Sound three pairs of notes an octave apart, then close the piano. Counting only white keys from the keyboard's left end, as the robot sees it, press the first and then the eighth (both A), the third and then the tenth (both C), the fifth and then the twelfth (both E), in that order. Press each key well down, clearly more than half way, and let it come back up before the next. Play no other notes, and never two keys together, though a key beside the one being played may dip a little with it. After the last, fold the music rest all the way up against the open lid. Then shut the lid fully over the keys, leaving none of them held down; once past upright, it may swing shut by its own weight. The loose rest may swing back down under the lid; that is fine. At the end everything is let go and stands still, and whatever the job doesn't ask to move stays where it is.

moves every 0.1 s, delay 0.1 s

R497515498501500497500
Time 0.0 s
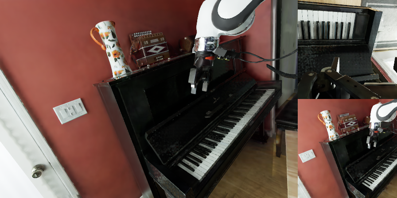C517 R545551381470595498426475438089e661476312

R493529497502501495500
R489541496503502493500
R490535498503502493500
R491537500503502493500
R491538501504503493500
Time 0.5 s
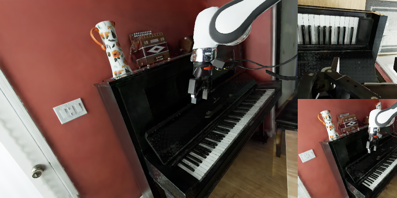C517 R543562379475597498425480437089e656475314

R490543501505503492500
R492534502504503493500
R492536502504503493500
R492537504504503493500
R491543503504503492500
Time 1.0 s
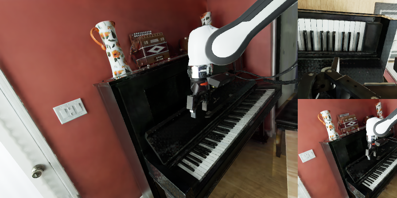C517 R540576377484599501422488438089e648473319

R493534503504502494500
R492536503504502493500
R492538504504503493500
R490543503504503492500
R490534503503502494500
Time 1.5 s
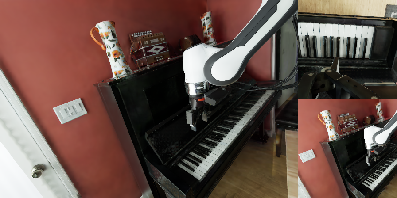C517 R538590376494600505421498439089e637472324

R489536503503502494500
R487537504503503494500
R486541504504503493500
R487533503502502494500
R486536503502502494500
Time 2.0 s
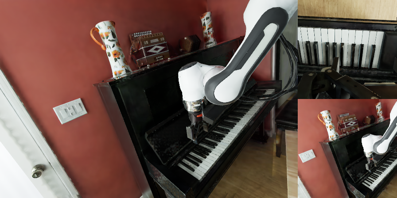C517 R537605375503600509420508441089e626473333

R486538504502503494500
R486544503503503493500
R487535502502503495500
R486538501502502495500
R485540501503502494500
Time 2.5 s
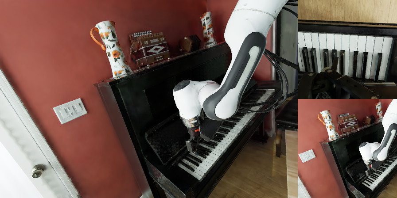C517 R536619374513599511420517443089e614478343

R486542501503502493500
R488536501502502494500
R489533503502502496500
R491527505502502497500
R492523506502502498500
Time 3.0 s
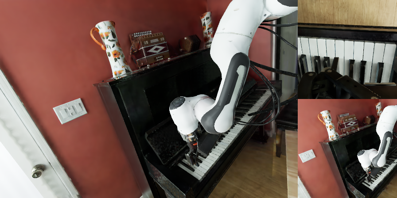C517 R533633373519597512420522444089e603484352

R492520505
R492517505
R492514504
R492512504
R492511504
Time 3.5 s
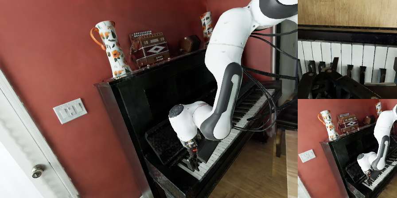C517 R533640373521597512420524444089e598489355

R492510504
R493510504
R493508504
R493505504
R493502505
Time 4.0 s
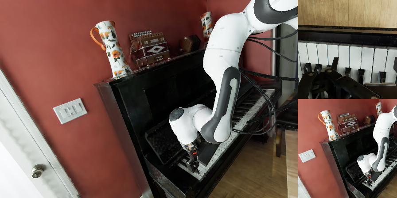C517 R533643373521597512420524445089e596491356

R494501505
R494500505
R495500503
R497501502
hold
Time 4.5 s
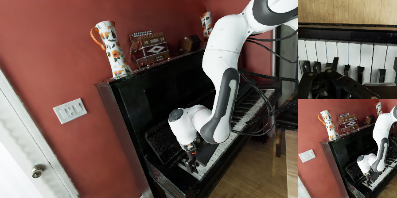C517 R531644374520597513420524445089e595491356

hold
hold
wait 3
R501508500
R502517501
R502523501
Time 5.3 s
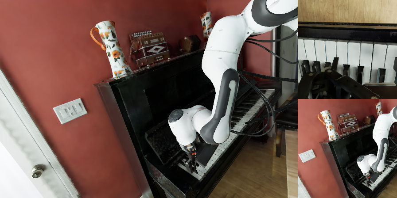C517 R531645374520597514420524445089e594492357

R501526501
R500521500
R498516500
R498511500
R498509500
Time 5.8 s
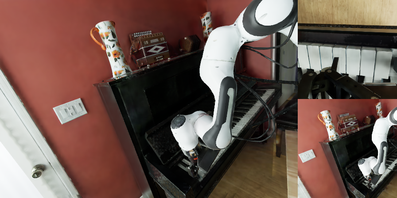C517 R532652375520597513420524445089e591496359

R499489500
R500472499
R513471508
R527472516
R543477522
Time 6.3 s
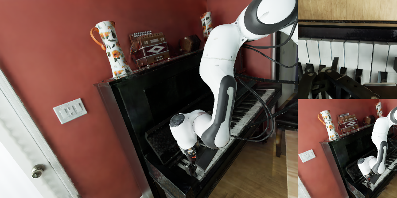C517 R530649376519597515419524446089e592495358

R544483519
R546487519
R545489519
R547490521
R541490518
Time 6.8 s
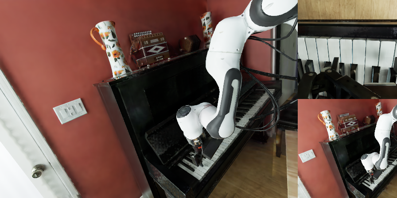C517 R543647385521597514419525447089e598490359

R541491519
R542493520
R546494522
R540494518
R535499515
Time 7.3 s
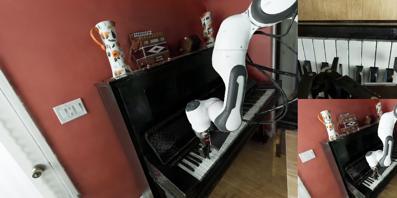C517 R556647394521597514419525447089e603488361

R530503512
R522509506
R515513501
R509514498
R505513496
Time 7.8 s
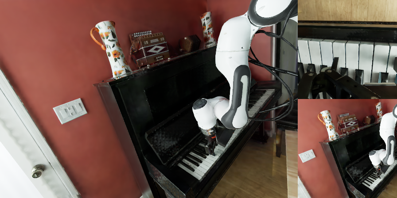C517 R564650399521597514420525446089e604488363

R503511497
R502509498
R501489499
R501472499
R489471490
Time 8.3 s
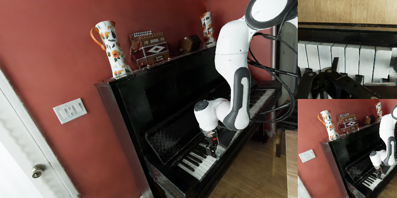C517 R565652398520597514420524445089e603489364

R479472481
R473478473
R479484476
R477490476
R474494476
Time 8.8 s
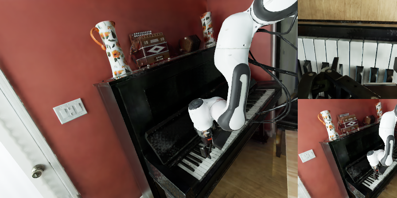C517 R555646392518597514420523445089e604487359

R469497473
R474499476
R477507478499502498500
R479514481499502498500
R487519488499502497500
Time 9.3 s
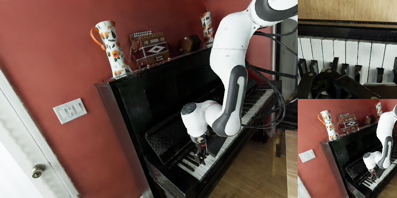C517 R543646384517597515420523444089e599489357

R494522493499502497500
R499519498499501497500
R502515501
R501511502
R501509502
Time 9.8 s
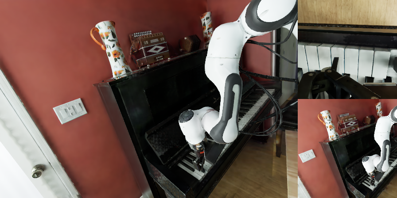C517 R541652381519597513420523445089e594493359

R500489501
R500472500
R501472500
R502474499
R506481498
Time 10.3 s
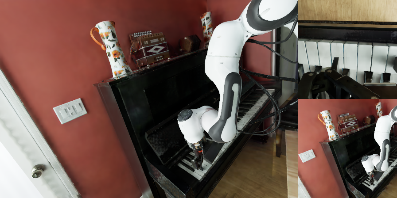C517 R539649382518597514419523446089e595492358

R510488497
R511491497498500497500
R511492497498500497500
R509492497
R507493498
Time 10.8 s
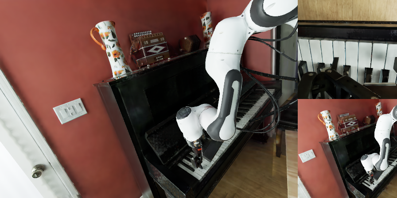C517 R540647382520597514420524446089e596491357

R504495499
R502498499
hold
hold
hold
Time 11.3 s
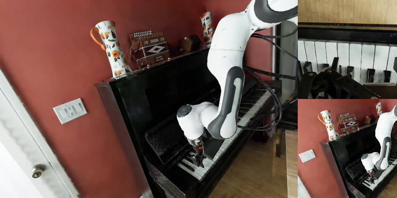C517 R541645381520597514420524445089e598489357

R499501501
R499501501
R499501501
R499501501
R498501500
R499501500
R498501500
R511500509
R523498518
R534496525
R532495523
R533494523
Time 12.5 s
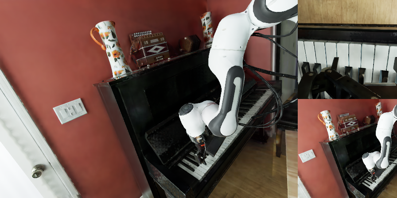C517 R547646386522597512420525446089e600488358

R534495523501498503500
R538495525502497503500
R532496521502497502500
R533497521501498502500
R533498522501498502500
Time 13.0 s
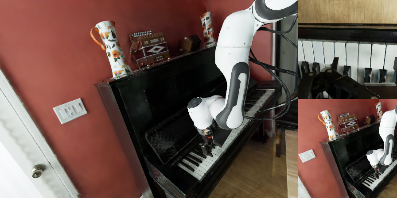C517 R560645395522597512419525446089e605486359

R536499525501498503500
R531499521501498503500
R527505517501498502500
R522509514501497502500
R514515509501497502500
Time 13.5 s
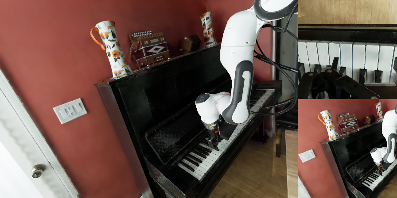C517 R573646403522597512419525447089e609485362

R507520504501498502500
R501521501
R498519499
R495517500
R494515502
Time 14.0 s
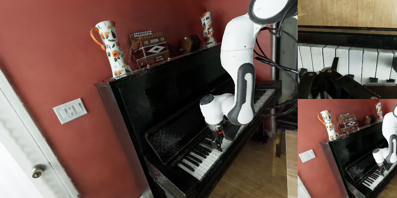C517 R577651404522597512420525445089e608487364

R493495503
R493475503
R482473494
R473475484
R467482475
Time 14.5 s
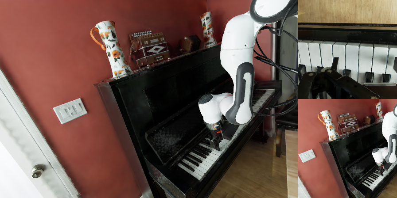C517 R573648404520597513419524446089e608486363

R473489476
R470495476
R467498477
R462500476
R467502480
